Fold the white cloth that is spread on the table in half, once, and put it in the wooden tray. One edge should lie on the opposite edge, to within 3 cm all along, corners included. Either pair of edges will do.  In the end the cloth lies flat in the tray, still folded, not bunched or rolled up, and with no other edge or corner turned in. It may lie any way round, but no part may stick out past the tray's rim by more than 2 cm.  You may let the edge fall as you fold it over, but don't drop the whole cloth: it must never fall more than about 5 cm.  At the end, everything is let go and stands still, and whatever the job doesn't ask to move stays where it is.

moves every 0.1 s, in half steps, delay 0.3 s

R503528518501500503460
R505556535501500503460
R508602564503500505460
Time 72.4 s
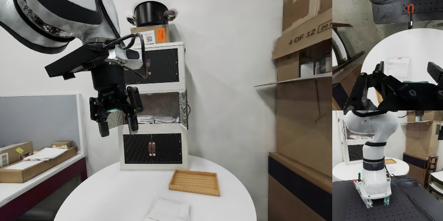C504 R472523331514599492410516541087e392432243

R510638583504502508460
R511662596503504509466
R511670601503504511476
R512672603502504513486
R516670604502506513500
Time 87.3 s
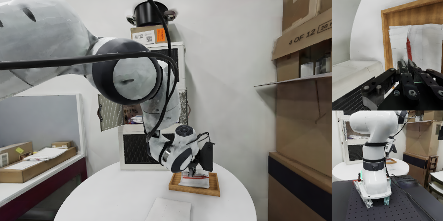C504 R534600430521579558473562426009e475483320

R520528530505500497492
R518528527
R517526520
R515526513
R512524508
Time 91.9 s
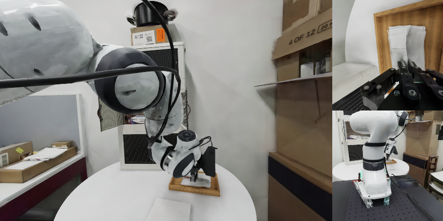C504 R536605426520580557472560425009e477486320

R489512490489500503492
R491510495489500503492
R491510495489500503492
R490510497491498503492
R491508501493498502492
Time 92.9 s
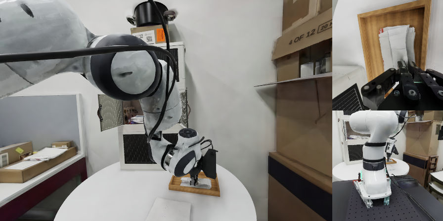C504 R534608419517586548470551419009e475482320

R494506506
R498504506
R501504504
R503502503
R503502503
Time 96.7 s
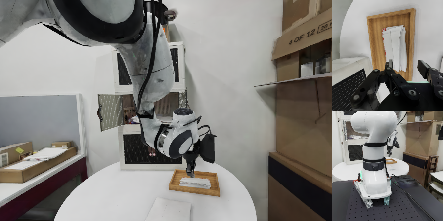C504 R529587409516587547471549418056e470461310

R504504506
R504504506
R504504506
R504504506
R504504506
R504504506
R504504506
R504502506
R503502503
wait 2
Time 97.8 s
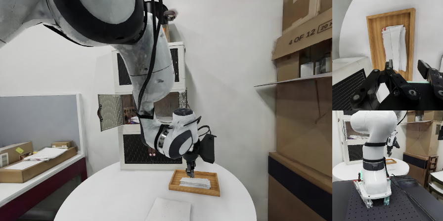C504 R529588409516587547471549418056e470461310

hold
hold
hold
hold
hold
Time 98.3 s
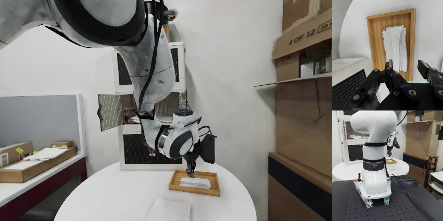C504 R530588409516587547471550418056e471462311

hold
hold
hold
hold
hold
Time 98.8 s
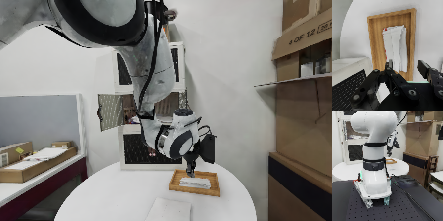C504 R530588410517587547471550418056e471462311

hold
hold
hold
hold
hold
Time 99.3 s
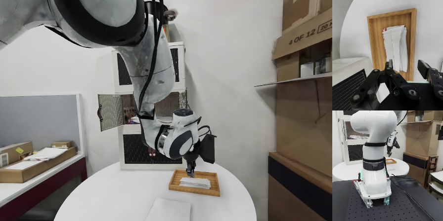C504 R529588410517587547471550418056e471462311

done
